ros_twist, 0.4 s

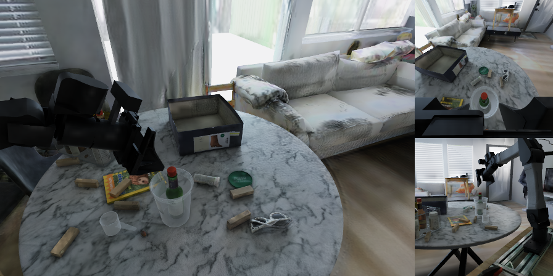R 485 -185 236, 81 -31 -50, -36 -93 0, 73. Camera 234 -519 572, 67 47 -57, 58 -81 0

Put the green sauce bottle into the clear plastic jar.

finished: true
